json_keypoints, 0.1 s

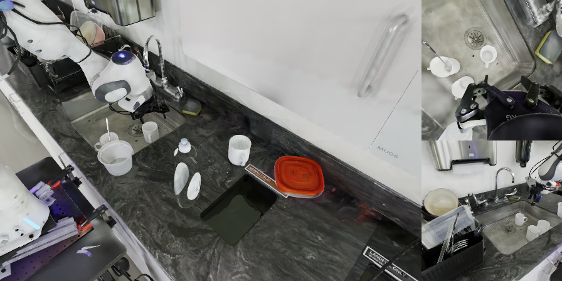R 555 7 187, 26 10 -96, 80 -58 15, 84. Camera 102 -749 924, 51 49 -71, 70 -72 1
{"arm": {"points": [524.7, -5.6, 302.3, 513.5, 36.8, 179.0, 597.2, -23.2, 194.8]}}

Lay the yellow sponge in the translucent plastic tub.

{"arm": {"points": [555.0, -33.8, 308.5, 561.7, 27.0, 192.8, 633.0, -48.1, 204.4]}}
